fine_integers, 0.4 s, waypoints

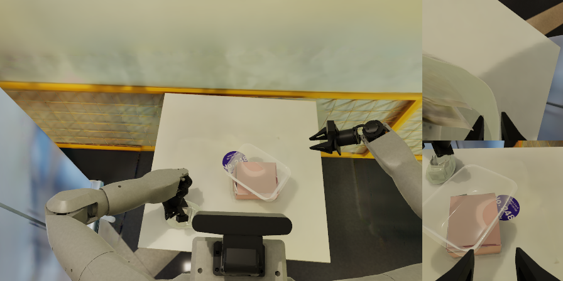R 569 -307 321, 5 85 -53, 100 -7 -1, 34. L 347 252 48, -51 33 -80, -27 82 51, 14. Camera 10 39 1391, 46 3 -89, 3 -100 -2
56866,-30651,32086,-16671,-15529,-9229,3439,34681,25166,4775,5606,-25544,-6219,1424

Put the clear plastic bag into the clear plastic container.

56859,-30648,32076,-16671,-15522,-9227,3570,34733,25193,4718,5684,-25497,-6256,0
